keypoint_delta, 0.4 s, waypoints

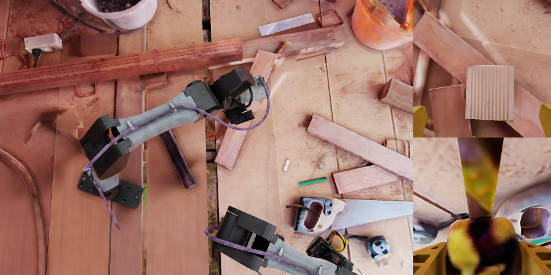R 340 1005 -109, 29 92 27, -76 5 65, 53. L 109 952 326, 50 81 32, 31 18 -93, 90. Camera 1097, 0 98 21, 100 0 0

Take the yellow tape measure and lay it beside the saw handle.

R505528489462507517530500469 L499509503496500492500511486
